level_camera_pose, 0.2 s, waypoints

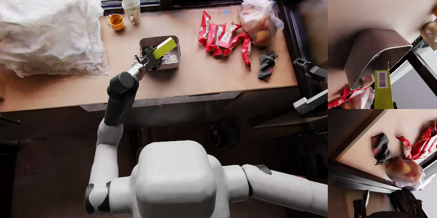R 525 702 348, -5 77 63, -78 -42 46, 70. L -27 752 439, 45 48 75, -56 -50 66, 34. Camera 906, 0 97 26, 100 0 0
R631676337495577563422458546070 L493688360545548575444450566034

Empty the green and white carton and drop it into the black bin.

L496686359545545577447444564031
